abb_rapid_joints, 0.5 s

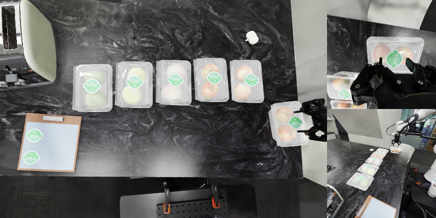R joints -72 24 33 -110 -15 129 -125, 464 -406 99, 0 1 -100, -100 -4 0, 68. Camera 461 173 700, 12 -11 -99, -6 -99 11
MoveAbsJ [-71.9,23.6,33.0,-110.5,-15.4,129.0,-124.9], vmax, fine, tool0;
g_MoveTo 68.0;

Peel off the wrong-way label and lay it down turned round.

MoveAbsJ [-70.8,25.3,31.8,-110.3,-16.8,130.3,-121.6], vmax, fine, tool0;
g_MoveTo 68.5;
